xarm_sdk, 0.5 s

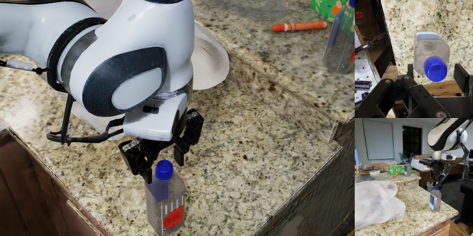R 340 5 178, -3 0 -100, 96 -29 -3, 56. Camera -20 -320 845, 52 42 -75, 63 -77 0
arm.set_servo_cartesian([340.0, 4.6, 178.0, -178.5, 0.7, 73.1])
arm.set_gripper_position(560)

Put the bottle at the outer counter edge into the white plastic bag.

arm.set_servo_cartesian([342.7, 4.1, 172.4, -180.1, 0.0, 73.7])
arm.set_gripper_position(561)
